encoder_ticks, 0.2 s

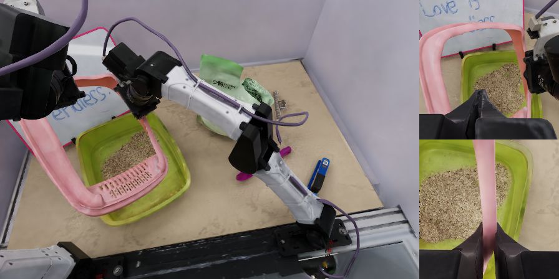R joints 51 141 153 -65 11 15, 378 124 192, 51 34 -79, 53 -85 -2, 9. L joints -42 74 107 -75 -48 -34, 270 222 409, 86 23 -46, 26 -97 0, 0. Camera -124 1 749, 56 -9 -82, -16 -99 0
2625,3649,3784,1312,2174,2221,9,1574,2895,3263,1198,1504,1657,0

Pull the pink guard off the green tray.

2624,3630,3768,1336,2197,2247,0,1574,2895,3263,1198,1504,1658,0
